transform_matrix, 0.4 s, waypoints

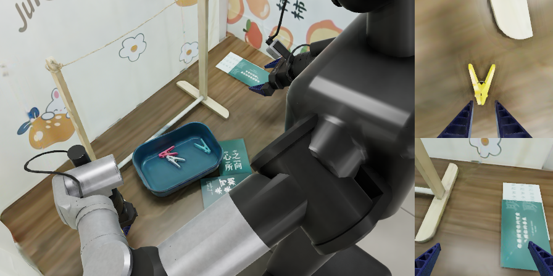R 338 -223 106, 79 11 -60, 15 -99 2, 103. L 319 391 34, -1 1 -100, -39 -92 0, 27. Camera -40 459 929, 36 -41 -84, -76 -65 0
right matrix: 0.587 0.154 0.795 0.338 0.105 -0.988 0.114 -0.223 0.803 0.016 -0.596 0.106; gripper: 0.103
left matrix: 0.919 -0.393 -0.007 0.319 -0.393 -0.919 0.005 0.391 -0.009 -0.002 -1.000 0.034; gripper: 0.027

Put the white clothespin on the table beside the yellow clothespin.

left matrix: 0.984 -0.179 -0.002 0.311 -0.179 -0.984 0.003 0.246 -0.003 -0.002 -1.000 0.095; gripper: 0.012
